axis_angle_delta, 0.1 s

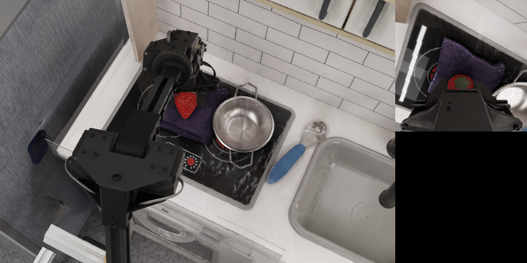R 351 98 41, 1 0 -100, 47 -88 1, 38. Camera 3 -106 849, 34 18 -92, 47 -88 0

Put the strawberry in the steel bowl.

position: 0.1 -0.6 1.4; rotation: 0.01 -0.20 -0.98 0.4; gripper: 3.1
